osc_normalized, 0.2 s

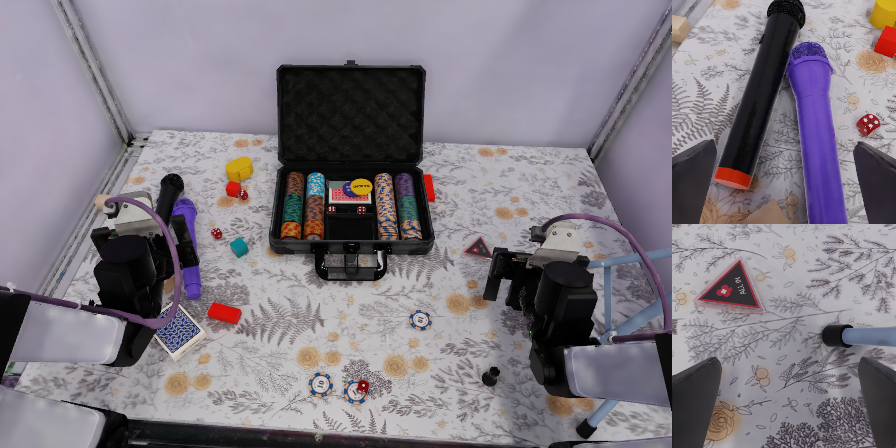R 339 -308 74, 95 -10 -31, -9 -99 5, 87. L 348 332 104, 94 29 -17, 30 -95 0, 87. Camera -112 -12 712, 65 4 -76, 7 -100 0

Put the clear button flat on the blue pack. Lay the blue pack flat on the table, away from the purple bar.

[-0.001, 0.066, 0.028, 0.005, 0.044, 0.019, -0.81, -0.017, -0.004, 0.003, -0.015, 0.046, 0.028, -1.00]
